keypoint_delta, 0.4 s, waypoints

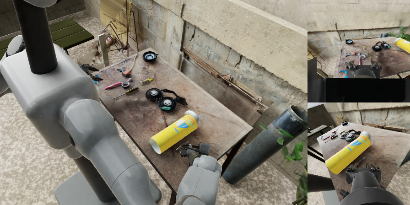R 158 901 499, -11 72 68, 98 21 -7, 36. L -316 792 920, 74 58 34, 42 0 -91, 89. Camera 926, 0 75 66, 100 0 0

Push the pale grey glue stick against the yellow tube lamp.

R524502497460501477473493513
